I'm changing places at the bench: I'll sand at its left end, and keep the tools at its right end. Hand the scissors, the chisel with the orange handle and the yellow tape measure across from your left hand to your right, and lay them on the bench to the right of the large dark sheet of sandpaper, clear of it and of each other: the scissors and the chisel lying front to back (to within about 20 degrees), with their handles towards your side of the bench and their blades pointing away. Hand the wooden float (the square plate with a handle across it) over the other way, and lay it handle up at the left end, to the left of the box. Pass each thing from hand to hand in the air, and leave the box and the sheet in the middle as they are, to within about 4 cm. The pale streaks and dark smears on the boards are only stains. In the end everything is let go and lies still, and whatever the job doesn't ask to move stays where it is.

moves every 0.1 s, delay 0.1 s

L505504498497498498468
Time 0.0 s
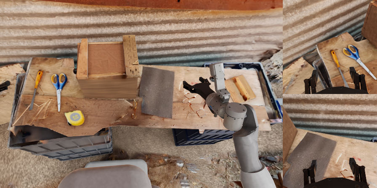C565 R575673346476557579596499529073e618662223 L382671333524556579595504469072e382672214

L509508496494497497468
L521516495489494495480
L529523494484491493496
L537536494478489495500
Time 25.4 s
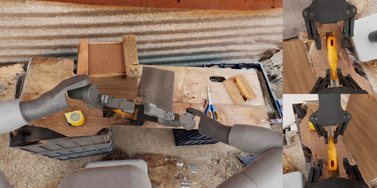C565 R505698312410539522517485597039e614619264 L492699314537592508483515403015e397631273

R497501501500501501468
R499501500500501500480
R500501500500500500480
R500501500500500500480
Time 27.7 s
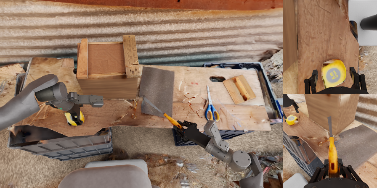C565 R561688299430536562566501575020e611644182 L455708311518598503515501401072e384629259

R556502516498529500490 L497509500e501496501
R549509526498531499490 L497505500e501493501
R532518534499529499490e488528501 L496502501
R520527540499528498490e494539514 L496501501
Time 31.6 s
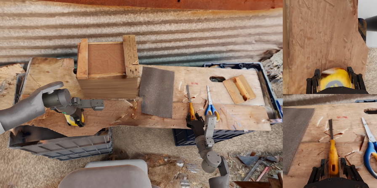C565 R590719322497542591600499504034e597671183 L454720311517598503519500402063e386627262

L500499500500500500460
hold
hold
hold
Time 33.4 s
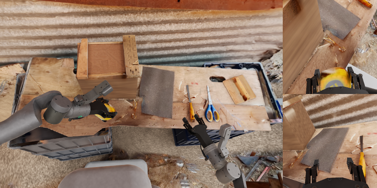C565 R576695310458518589589529536063e596661174 L492693318563570534560484422063e382641256

R481485486506489514500 L565494512499484476490
R481487493505490511500 L567493511497485477490e536550522
R482490500504492508500 L566493513496485478490e545555520
R482492509503495505500 L567490513495485478490
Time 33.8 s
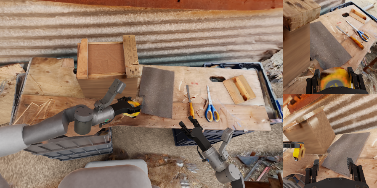C565 R568689306443502582576540551063e596663175 L518690324573547550568460438063e395657264

R482496516501498503500 L566490512493485480490
R483497517 L561490512493486484490
R484498516 L556490511493487486490e565531508
R488497512 L541492509495491490490e549523502
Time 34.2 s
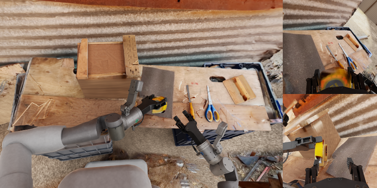C565 R562688312442499581573542553063e598667180 L544685329570534563567438459063e418672271

R491497508 L528496505496495494490
R495498503 L511498504499497498490
R497499501 L504498500
hold
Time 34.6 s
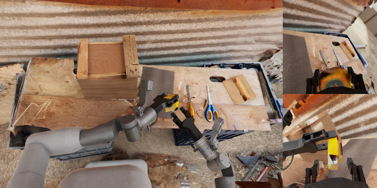C565 R560687315441498581573542554063e598669183 L553684331568531567565432466063e430677271

hold
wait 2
R498501502
R498503505
R496505511501501501500
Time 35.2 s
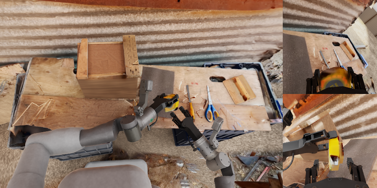C565 R559687315441498581573542554063e599670184 L553684331567531567565432466063e431677271

R493506515
R490503515
R490501515
R492500511500500501460
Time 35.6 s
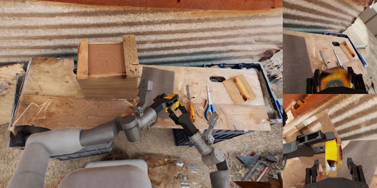C565 R556689321442497581573542554063e599674188 L553684331567531567565432466063e431677271

R495500508500500501460
R498500504500500500460
R499499501500500500464
R499500500500500500464
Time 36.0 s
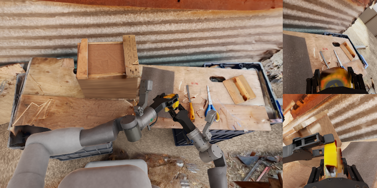C565 R555689324442497581573543554037e599676191 L553684331567531567565432466063e431677271

R499500500500500500464
L501500499500500500514
L500500498500500500511
L497497496500500500508
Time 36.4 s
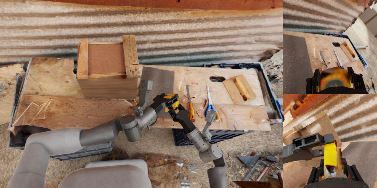C565 R555690324442497581573543554037e599676191 L553684331567531567565432466067e430677271

L492496494
L484490488
L478484483
R509500500499502502490 L476478481
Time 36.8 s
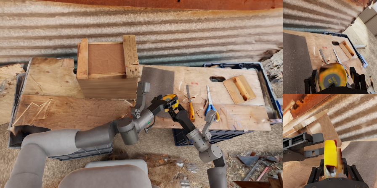C565 R554690324442497581573543554037e599676191 L549681327568531567565432466073e427677270

R518500501497504504490 L476477482
R536502501493507508490 L483481487
R550503502490510510490 L488486493
R562504502488513511490 L493494498
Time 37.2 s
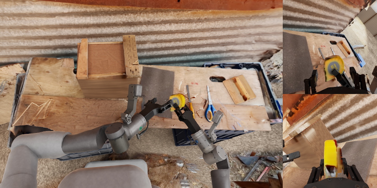C565 R565689324448498585572553545037e598675189 L541673320568531567565432466073e420676269

R568503502487515513490 L496498502
R571504502487515513490 L497500503
R570503501488515513490 L497500503
R571503501488515514490 L497500502e500503497
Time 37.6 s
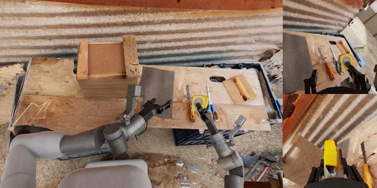C565 R595691325469507595563576516037e597673185 L541671319568531567564431466073e419676269

R570503501487515514490 L497500502e500503497
R570502502487515513490
R569499503488514513490
R570500503488514513490
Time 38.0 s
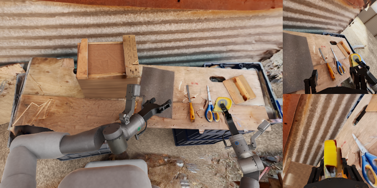C565 R620693324485519597547588490037e599672186 L540672320567531567565432466073e419676269

R571500503489514513490
R570500503489514513490
R570501503488515513490
R569503503487514512490e519495532
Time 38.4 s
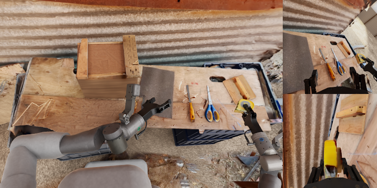C565 R652695324500537593519591464037e607669196 L540672320567531567565432467073e419676269

R568505503488514512490e518496538
R557508504492512511490
R545515503493510508490
R528524501495506505490e501507526
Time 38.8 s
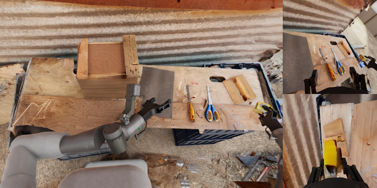C565 R673699324508550586500587450037e613667207 L540672320567531567565432467073e419676269

R515527501498503502490e493517522
R504522503501502503490
R501517502
R500511501e492512510
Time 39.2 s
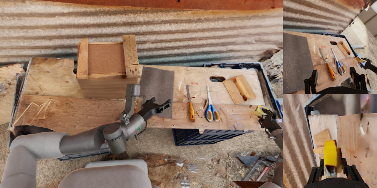C565 R679709324510553584494585447037e613671214 L540672320567531567565432467073e420676269

R501507500e491513510
R501499502502500501514
R501499501501500500508
R502500500500501500506
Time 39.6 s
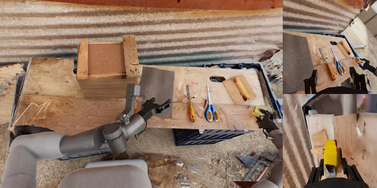C565 R679712324509553584494585447041e611673217 L540672320567531567565432467073e420676269

Re497504503
Re497504503
hold
hold
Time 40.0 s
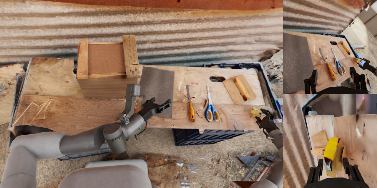C565 R679712324510553584494585447045e610674217 L540672320567531567565432467073e420676269

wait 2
R500500495
R499500492
R498499484
R498498477
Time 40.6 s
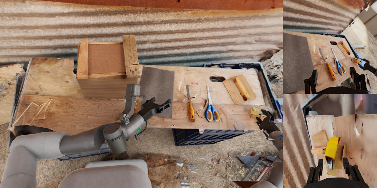C565 R679711321510553584494585447045e609675215 L540672320567531567565432467073e420676269

R498497473500499499500e490509485
R498496472500498498500e489509485
R498490481500495494500
R497487489498491489500
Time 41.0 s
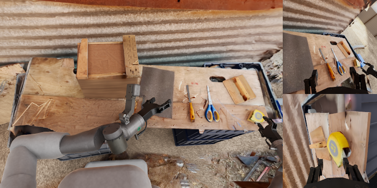C565 R677709312509553585498585447045e607677210 L540672320567531567565432467073e420676269

R496484502498486483500
R496482512498482479500
R495484519497481479500e524468500
R495489521497481479500e527459499
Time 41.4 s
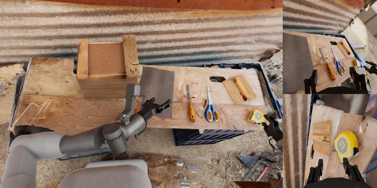C565 R676701315504553585531580449045e611671209 L540672320567531567565432467073e420676269

R495498520495480477500
R496501521495480477500
R496501524496481477500
R497503524496481477500
